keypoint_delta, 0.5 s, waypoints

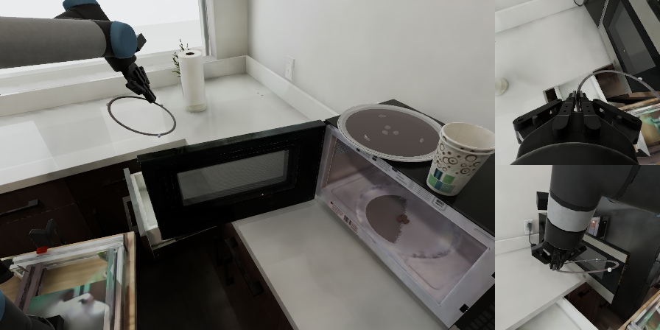R -305 390 835, 43 90 3, 7 0 -100, 7. Camera 705, 0 62 78, 100 0 0

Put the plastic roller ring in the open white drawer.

R475560520496502491494502505
